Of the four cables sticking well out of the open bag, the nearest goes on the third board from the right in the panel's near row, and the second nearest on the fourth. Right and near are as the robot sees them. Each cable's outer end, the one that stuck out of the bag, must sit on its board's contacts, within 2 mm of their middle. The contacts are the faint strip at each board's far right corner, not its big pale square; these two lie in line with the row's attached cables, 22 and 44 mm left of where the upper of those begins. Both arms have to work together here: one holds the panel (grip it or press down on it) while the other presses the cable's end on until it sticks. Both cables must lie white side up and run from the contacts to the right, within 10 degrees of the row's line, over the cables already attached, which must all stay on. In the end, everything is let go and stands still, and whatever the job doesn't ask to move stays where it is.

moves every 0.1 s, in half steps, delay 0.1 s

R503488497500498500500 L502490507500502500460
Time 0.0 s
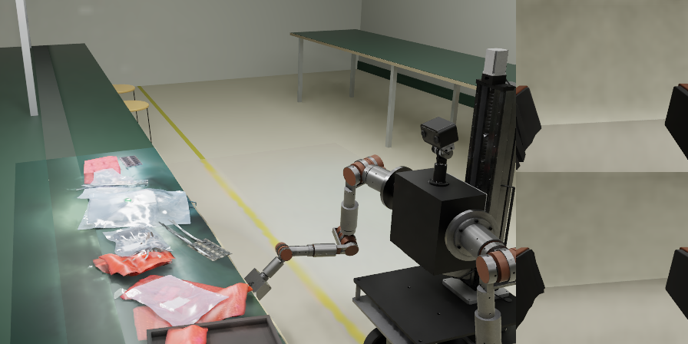C521 R478861808430567473468504595072e601817857 L558865597431569475465499594072e683817635 E500517

R511484493503494499500 L503482514500506500460
R514480492505492498500 L503478516500506500460
R514480492505494498500 L503480514500506500463
R511478493503494499500 L503480516500506500479
R511480493503494499500 L505480515
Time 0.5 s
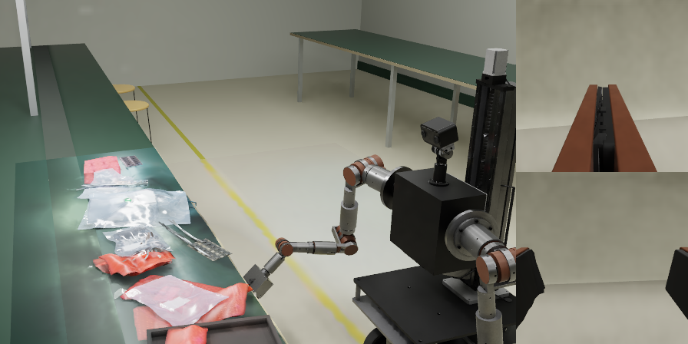C521 R480855806432567471464504593072e601817858 L558859600430568478469498595000e684817634 E500517

R511480493504494499500 L505478517500506500500
R513480494504494499500 L503478516500508500500
R513478494505492498500 L503480514500506500500
R514480492503492497500 L503480516500506500500
R509478493503494499500 L503480516500506500500
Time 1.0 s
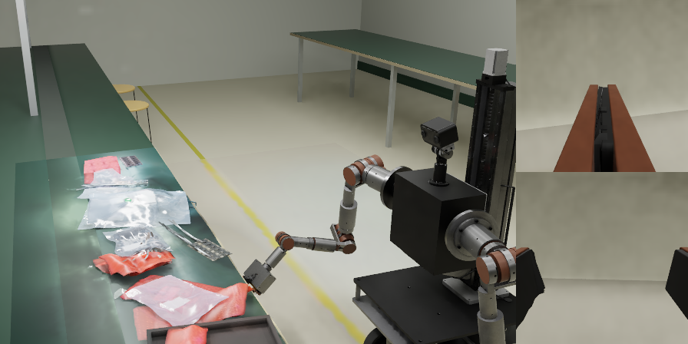C521 R483849804435569469459502591072e599817859 L559853603429568481473498596000e686817633 E500517

R511480493504494499500 L503478516499506502500
R511478493504494499500 L505478517500506500500
R511478493503494499500 L505480517500506500500
R511478493503494499500 L503478516500506500500
R511480493505494498500 L505480517500506500500
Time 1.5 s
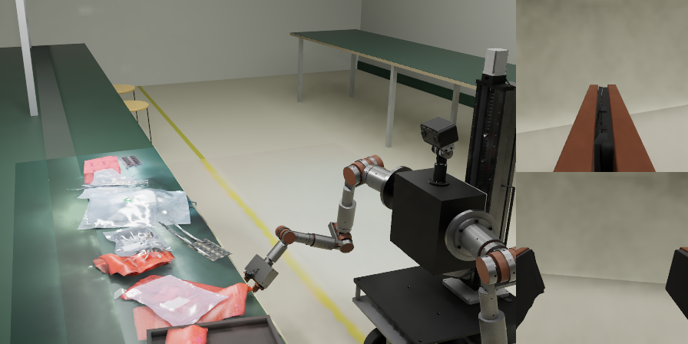C521 R486842801437570466453501589072e596816861 L559846607427567485477498597000e687816631 E500517

R511478493504494499500 L503480516500506500500
R511478493503492499500 L503480516498506499500
R511480493503492499500 L503478516498506499500
R509478493504494500500 L503478516500506500500
R511478493504494500500 L503478516499506502500
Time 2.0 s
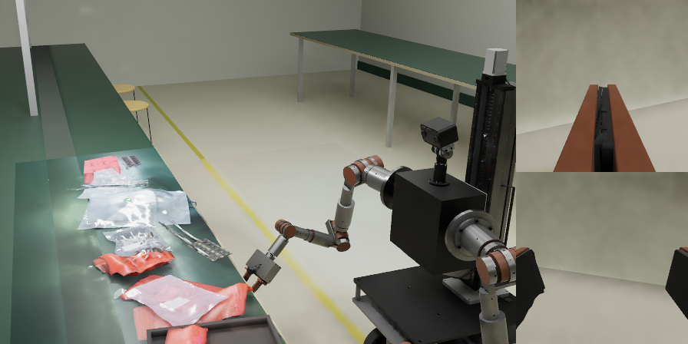C521 R489835799440571464448499585072e592815862 L561840611427567488482498598000e687816630 E500517

R509476493504494500500 L503480516500506500500
R511478493505494498500 L504480518500506500500
R509478493503494499500 L502478518500506500500
R509478493503494499500 L503480516500506500500
R511480493503494499500 L503478516500506500500
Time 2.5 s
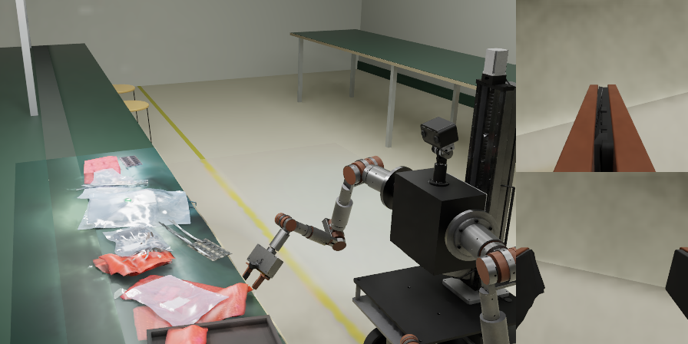C521 R491829797442573463443497582072e588814863 L562835615426567491486497599000e687816629 E500517

R509478493503494499500 L505480517500506500500
R511478493504494500500 L503478516500508500500
R511474493504494500500 L503476516500508500500
R511476493503494497500 L503476516
R511476493503494499500 L505478517500506500500
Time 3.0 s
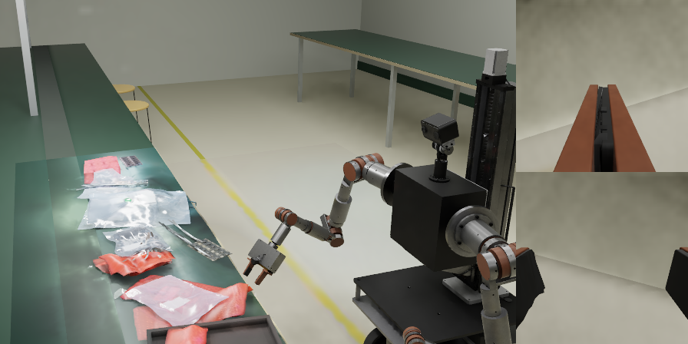C521 R494822794445574461438496579072e586809863 L562828619425566495491497600000e688811627 E500517

R511476493504494500500 L505478517500506500500
R513478494505494498500 L505478517498506499500
R511476493503492499500 L505478517500506500500
R511476493503492499500e493464512 L505478517500506500500
R511478493505494498500 L505476517500506500500
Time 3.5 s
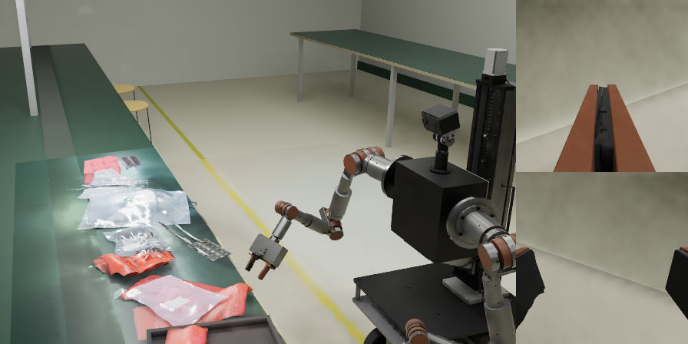C521 R496816792448575459434495575072e585802864 L563822623424565498495497600000e690804627 E500517

R511476493505494498500 L504476518500506500500e509464486
R511474493503494499500 L505478517500506500500e508464484
R510476495504494499500 L505478517500506500500
R513478494504494499500 L505478517498506499500
R511476493503494499500 L505478517498506499500
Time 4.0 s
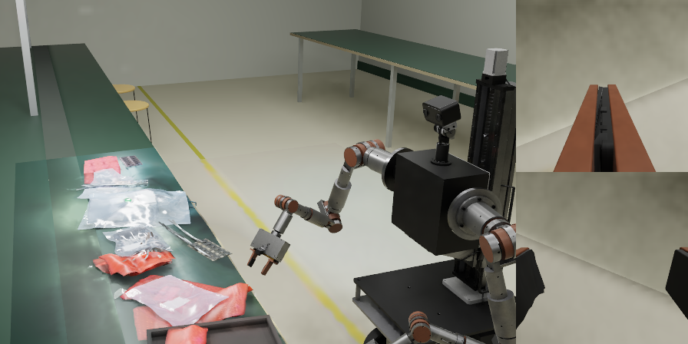C521 R499809789451577458429494571072e583793865 L563815627423564501498495600000e691791617 E500517

R509478493503494499500e488470509 L513484516494512498500e497432403
R509476493504494500500e486468508 L515484512495512496500e477416411
R512476496505494498500 L509480516501506498500e434380367
R511476493503494499500 L504478512496508501500
R509476493503494499500 L507480509494508498500
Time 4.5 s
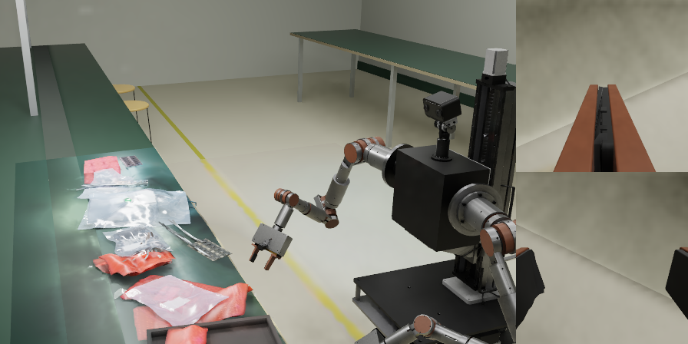C521 R502802787454578457425493566072e578789865 L565809632423564506504495600000e680765578 E500517

R509476493504494500500 L507480511496508499500e417392429
R509476493504494500500 L505480508496508500500e434410452
R509476493503494499500 L505480510498506499500
R509476493503494499500 L505478510498506499500
R509476493503494499500e484468509 L503476510497506501500
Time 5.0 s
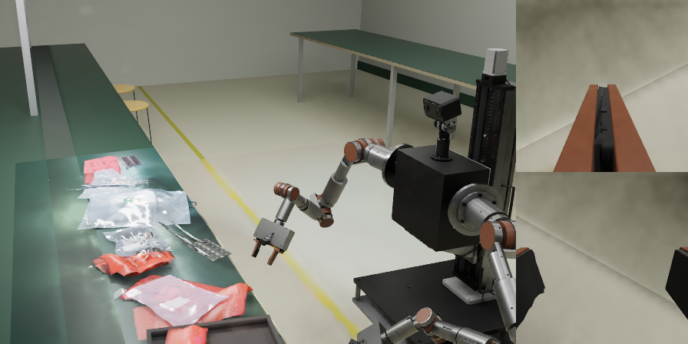C521 R504796785457579457422492562072e573786864 L566804636424564510510496599000e663744564 E500517

R511476493503494499500e485464512 L507478511498506499500
R510476495504494499500 L507480511
R511476493504494499500 L507478511498504499500
R509476493504494499500 L506478513500506500500
R511476493503494497500 L506480513500506500500
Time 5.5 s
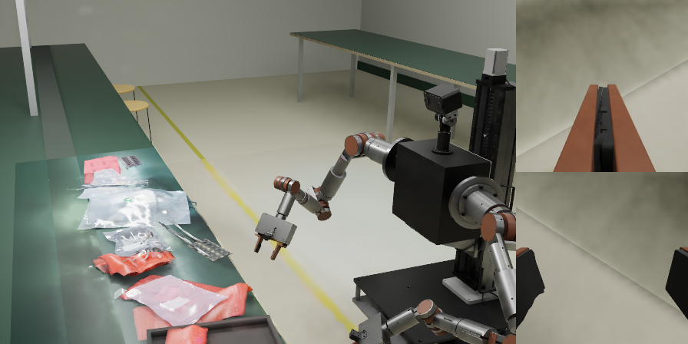C521 R507790783460580456419491557072e570779865 L567798639424563513514496599000e662737564 E500517

R511476493503494499500 L507480511498506499500
R509476493504494499500 L507480511
R511476493504494499500e486462508 L505478510498504499500
R509474493503492499500e486462510 L506478513500506500500
R510476495503492499500 L506480513
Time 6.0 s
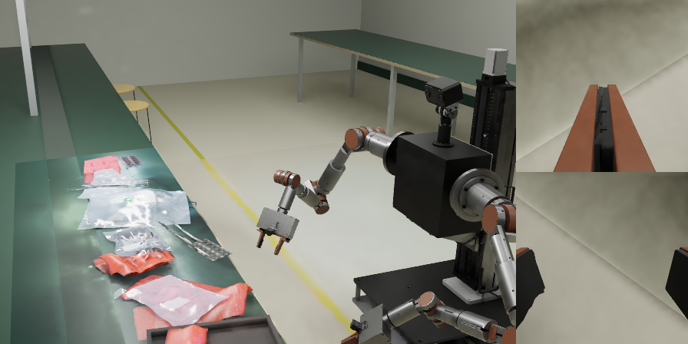C521 R509783780464582456415491552072e568771865 L567791643424563516518497598000e661732565 E500517

R510476495504494499500 L507480511498504499500
R511476493505494498500 L506478513498506499500
R509476493503494499500 L507478511500506500500
R509476493503494499500 L507480511500506500500
R511476493504494499500e485464505 L507482511
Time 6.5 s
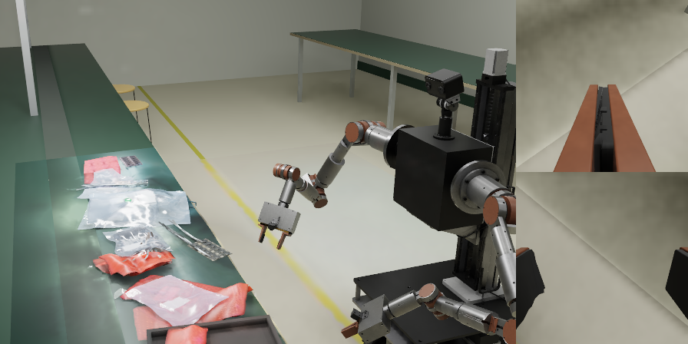C521 R512776778467583455412490547072e565763864 L568785647424562520523497597000e661727566 E500517

R509474493504494499500e483460506 L505478510498504499500
R508476495504494499500 L506478513498506499500
R511476493503494499500 L507478511498506499500
R511474493503494499500 L507480511501506498500
R511474493503494499500 L506480513
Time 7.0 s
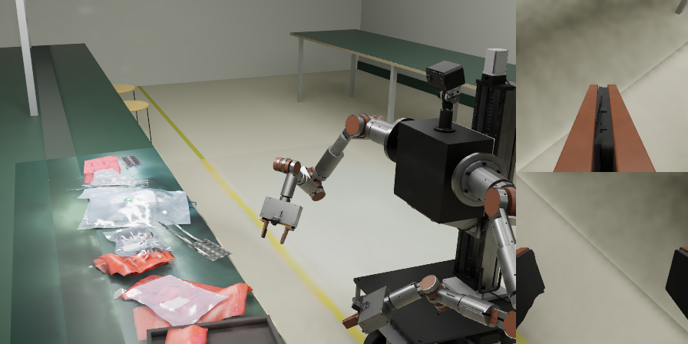C521 R514770776470584455410490542072e563755864 L569778651425562523528497596000e662722567 E500517

R509476493503494499500 L507480511498504499500
R510476495505494498500e485464501 L506478513498506499500
R511476493505494498500e482462502 L507480511500506500500
R509474493504494499500 L506478513
R509476493503494499500 L507480511498504499500
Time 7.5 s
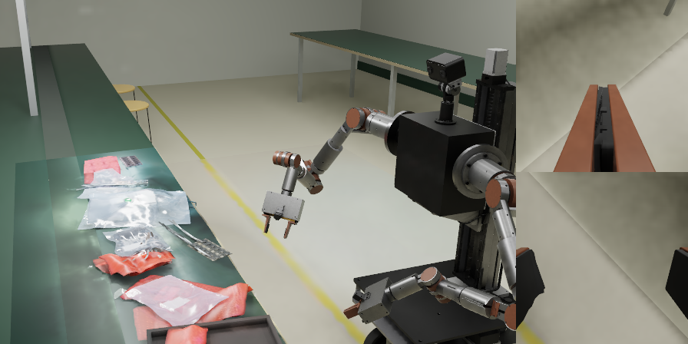C521 R517762773474586456407490535072e560746863 L570772655426561527532496595000e662717568 E500517

R509476493503494499500 L506480513498506499500
R509476493504494499500 L505480510498506499500
R511474493504494499500 L506478513
R511474493503494499500e486464503 L507478511500504500500
R509476493503494499500e483464505 L506480513500506500500
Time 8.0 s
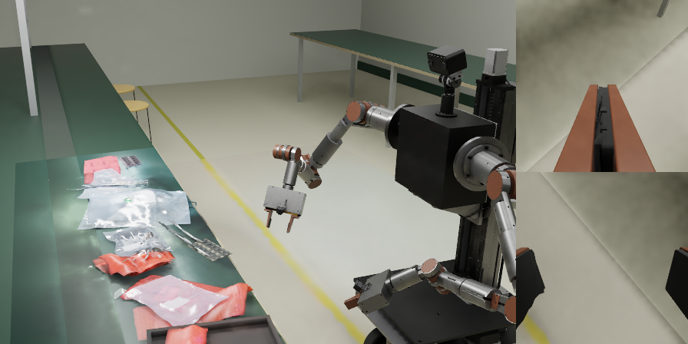C521 R520756771478587456405491530072e557739861 L571765659426560530536497593000e662713569 E500517

R508476496504494499500 L507480511498506499500
R510476495503492499500 L507480511
R509474493503492499500 L506478513500504500500
R509476493504494499500 L506478513500506500500
R509476493504494499500 L507480511498506499500
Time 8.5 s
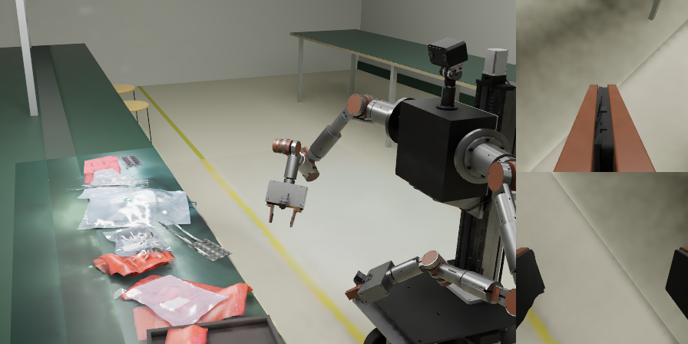C521 R522749769481588457403490524072e554730860 L571759663427560534540498591000e662708570 E500517

R511474493503494499500 L506480513498506499500
R511474493503494499500e485464501 L506480513
R509476493504494499500e483462500 L507480511500504500500
R507476494504494499500 L506480513500506500500
R509474493503494499500 L507480511498506499500
